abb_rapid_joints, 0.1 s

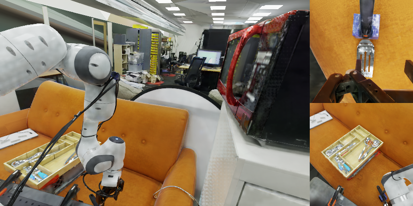R joints -25 64 1 -126 13 180 81, 341 -169 102, -15 8 -98, 85 -49 -17, 68. Camera -134 -465 838, 92 19 -35, 22 -97 6
MoveAbsJ [-25.3,63.7,1.2,-125.7,12.9,180.1,81.3], vmax, fine, tool0;
g_MoveTo 67.7;

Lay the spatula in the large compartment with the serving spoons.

MoveAbsJ [-24.4,64.3,1.6,-125.6,13.3,180.1,82.1], vmax, fine, tool0;
g_MoveTo 76.9;
